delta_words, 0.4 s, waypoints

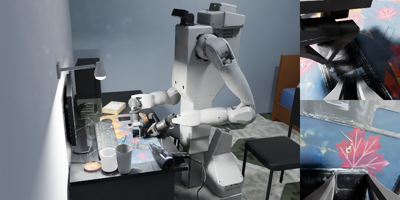R -87 856 1690, 8 97 -23, -99 4 -16, 45. L -17 858 1720, -81 56 21, 29 7 95, 16. Camera 879, 0 34 94, 100 0 0

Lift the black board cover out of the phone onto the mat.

R left 1 down 2 tipaway 0 close 4 L right 1 down 3 tipright 1 open 1
